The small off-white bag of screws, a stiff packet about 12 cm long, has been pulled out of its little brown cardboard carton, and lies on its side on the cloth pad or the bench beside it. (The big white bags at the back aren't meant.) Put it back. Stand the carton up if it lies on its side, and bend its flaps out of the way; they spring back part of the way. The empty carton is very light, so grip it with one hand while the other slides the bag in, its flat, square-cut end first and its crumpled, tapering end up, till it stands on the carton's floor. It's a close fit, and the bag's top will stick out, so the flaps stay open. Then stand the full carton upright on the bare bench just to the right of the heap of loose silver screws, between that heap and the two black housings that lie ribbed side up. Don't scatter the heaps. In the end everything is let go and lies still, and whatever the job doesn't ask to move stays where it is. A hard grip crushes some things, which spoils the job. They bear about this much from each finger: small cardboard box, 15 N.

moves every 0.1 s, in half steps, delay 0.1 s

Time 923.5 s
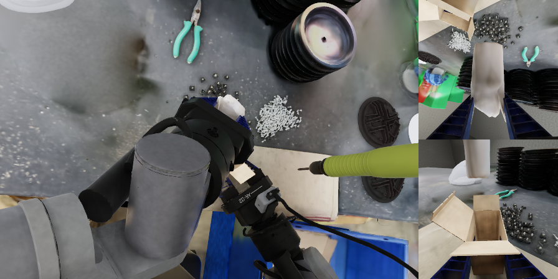C569 R567665267449514585586501551042e649654158 L560625278553570548422518560044e461560223

L560490418522546508490e538438469
L534496448513528505490e536438468
L515498476504512501490e533440464
L505498495e531442465
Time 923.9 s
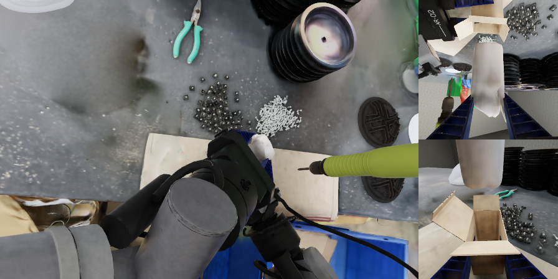C569 R567665267449514585586501551042e649654158 L570624264563566541441506580044e462559224

Le531442465
Le531442465
Le531442465
L502514500
L502528500
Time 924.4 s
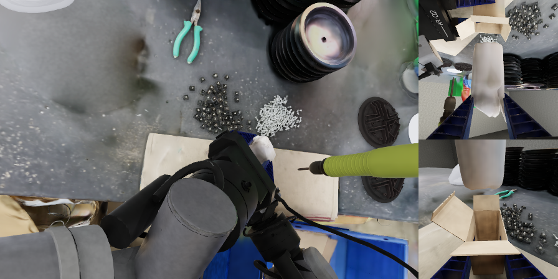C569 R567665267449514585586501551042e649654158 L571624264563566541441506581044e462560224

L500542498497500503490
L498542498e498538529
L498536500e494546530
L502532498
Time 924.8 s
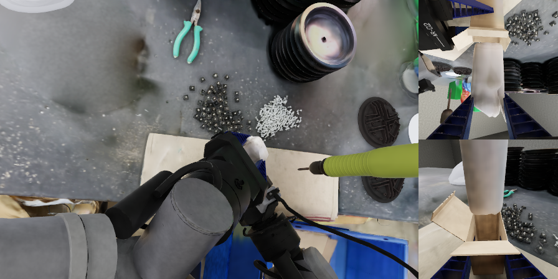C569 R567665267449514585586501551042e649654158 L571631264562567541441505581044e463564228

L501530496
L499528496
L500534498
L502544498e503540524
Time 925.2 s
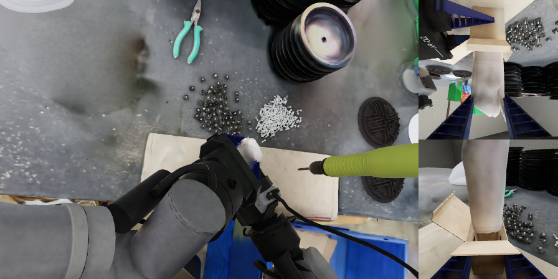C569 R567665267449514585586501551042e649654158 L571636264563567541441506581044e463568231

L499554496e504546526
L498552498
L498538498
L498534498
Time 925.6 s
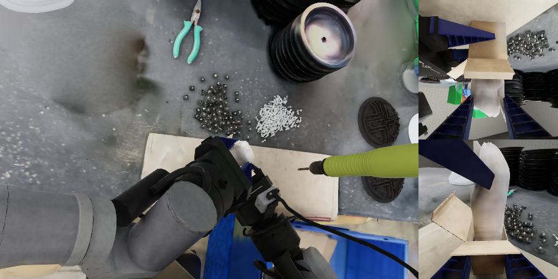C569 R567665267449514585586501551042e649654158 L571645264563567541442506581044e464576236

L500528498
L498526498
L498520500
L498516500
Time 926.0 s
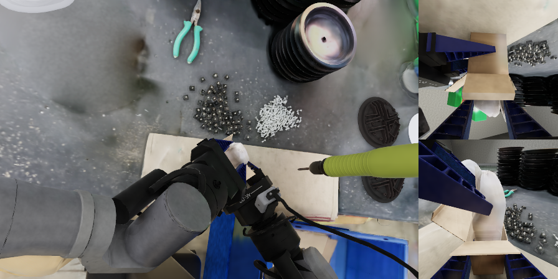C569 R567665267449514585586501551042e649654158 L571651264563567540442506581044e464580237

L500512500
L500512500
L500512500
L498512500
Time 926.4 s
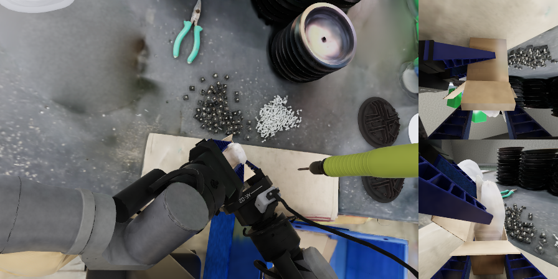C569 R567665267449514585586501551042e649654158 L571653264563567540442506581044e464582238

L498514498
L498512498
L498510498
L496508499
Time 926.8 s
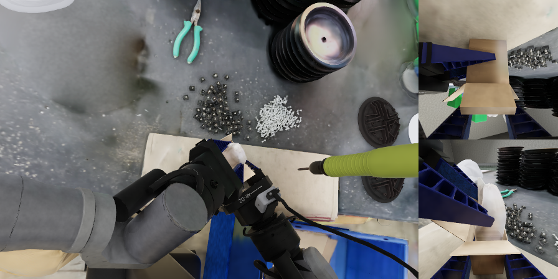C569 R567665267449514585586501551042e649654158 L572653264563566541442505581044e464583239

L496508499
L496508499
L496508499
L496506499
L496506499
L496506499
L496506499
L496506499
L496506499
L496506499
L498504498498498500514
L500500500498498500512
L500500500498500502510
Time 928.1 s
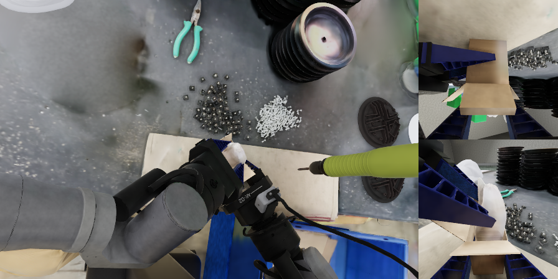C569 R567665267449514585586501551042e649654158 L571654264563567541441506581050e464583239

L504496501
L497482497497500507500
L490470492491500516500
L479450490489502525500
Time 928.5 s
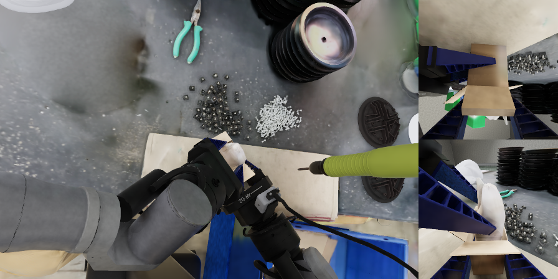C569 R567665267449514585586501551042e649654158 L570654263558572538440507580055e466579238

L471436488487502527500
L463428488487502527500
L456428487487500527500
L476452495495500513500e492494490
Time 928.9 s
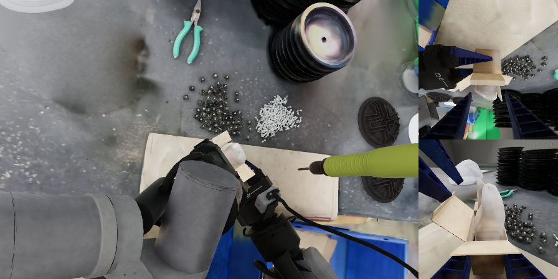C569 R567665267449514585586501551042e649654158 L562644259542587527440504580055e468564232

L501476504e493514506
L502498502
L502496502
L503496503
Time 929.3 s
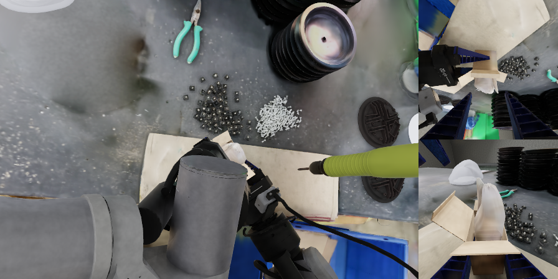C569 R567665267449514585586501551042e649654158 L560640258539589526440503580055e467563231

L502496502
hold
hold
hold
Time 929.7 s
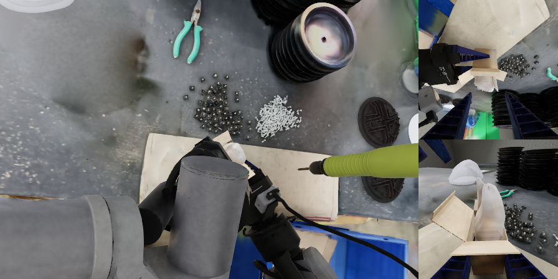C569 R567665267449514585586501551042e649654158 L560640259539588526440503580055e467563230

hold
R502494500
R502486500
R500476500
R498468500
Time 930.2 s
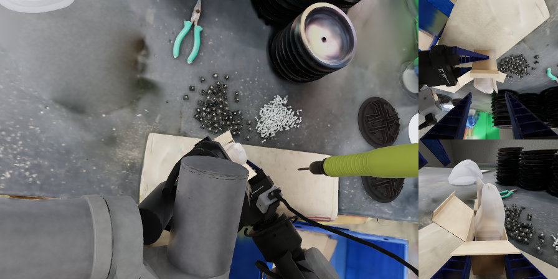C569 R568663267450514585586501551042e649653158 L560640259539588526440503580055e467563231

R498474500
R498486500
hold
hold
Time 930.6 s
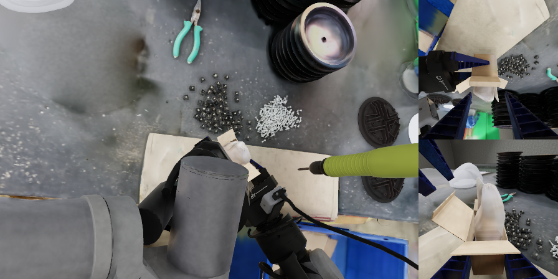C569 R567660267450514585586501551042e651653159 L560640259539588526440503580055e467563231

hold
R510500500500502500500e503496493
R544506503500506502500e511484473
R584512502499512504500e522466448
R618518497497516503500e530450430
R630512486498514500500e533434423
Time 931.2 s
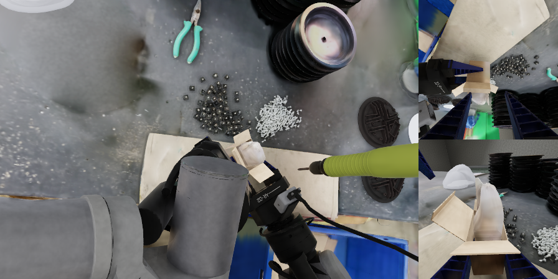C569 R579660267454512588589503546042e654648153 L560640259539588526440503580055e467563231

R630506476500510498500e531422424
R616500469499506496500e528418433
R593494466e523422446
R565492470499498496500e516436462
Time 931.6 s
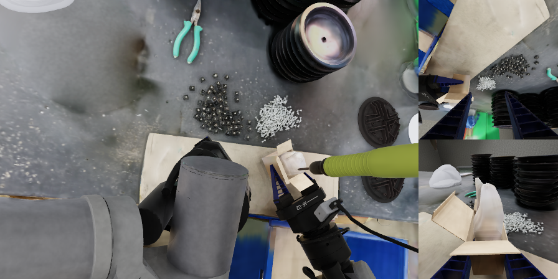C569 R603660263459513590591503541042e660634140 L560640259539588526440503580055e467563231

R537496480e509460478
R516500490e502484489
R503502497
hold
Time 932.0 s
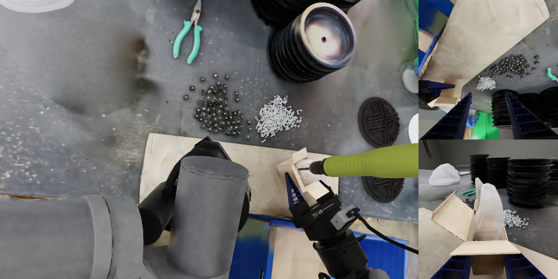C569 R609659259458514590591501542042e662626135 L560640259539588526440503580055e467563231

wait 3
R516506515500504498500e500510508
R555516556499518496500e502532530
R598520604501532496500e505556562
R621514636502540500500e505568589
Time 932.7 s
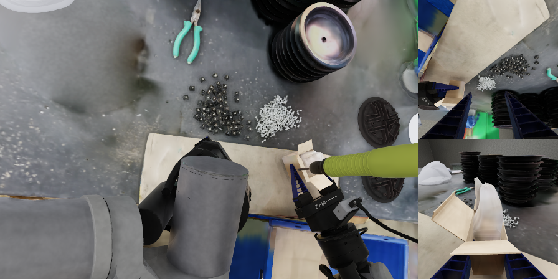C569 R617662267466515593594500534042e662630140 L560640259539588526440503580055e467563231

R622502639502540502500e503562600
R601492617503534503500e499546592
R563492576500522502500e499528564
R523496532500508500500e498512527
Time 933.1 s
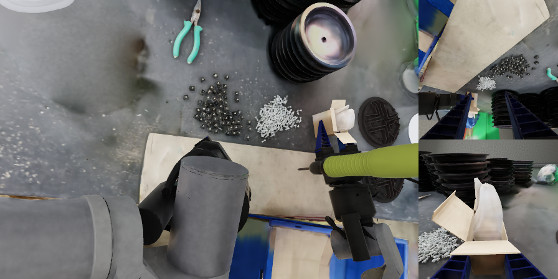C569 R639662292491514599600501509042e663640156 L560640259539588526440503580055e467563231

R504498507
hold
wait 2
R500504500
R500506500
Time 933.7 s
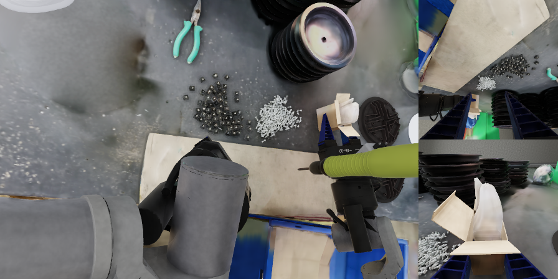C569 R641662294493514599600501507042e663642159 L560640259539588526440503580055e467563231

R500508500
R500508500
R500508500
R500506500
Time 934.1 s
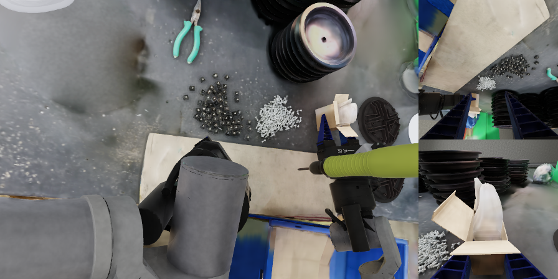C569 R641663294493514599600501507042e662643159 L560640259539588526440503580055e467563231

R500506500
R500506500
R498506500
R498508500
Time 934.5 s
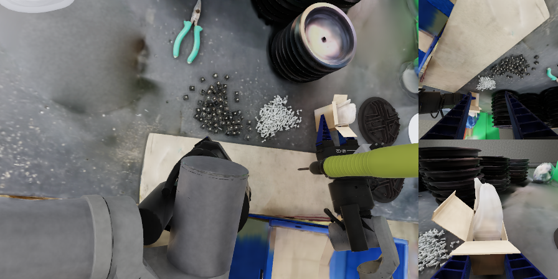C569 R641665294493514599600501507042e661643159 L560640259539588526440503580055e467563231

R498508500
R500506500
R500506500
hold
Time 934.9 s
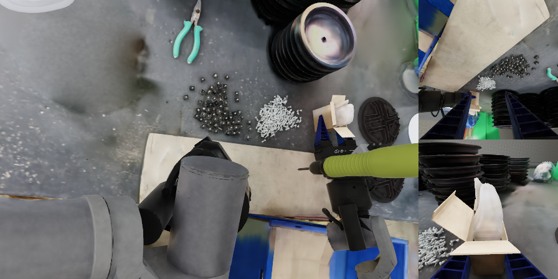C569 R641666294493514599600501507042e661644159 L560640259539588526440503580055e467563231

hold
hold
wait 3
R500502498500500500529
R500502498500500500529
